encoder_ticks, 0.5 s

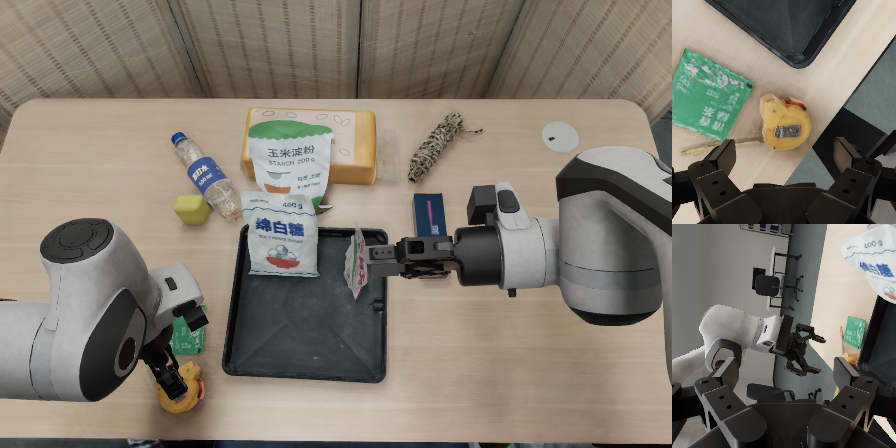R joints 0 3 -5 -141 77 92 -107, 420 -41 281, -8 98 -16, 14 -15 -98, 85. L joints -2 -13 5 -163 1 135 9, 291 257 113, -26 -2 -97, -76 -61 22, 85. Camera 216 -9 884, 39 3 -92, 7 -100 0
2045,2085,1996,441,2928,3093,828,85,2020,1897,2100,191,2055,3584,2148,85

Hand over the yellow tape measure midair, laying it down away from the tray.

2027,2154,1994,460,2980,3008,751,85,2029,1849,2095,132,2071,3630,2114,85
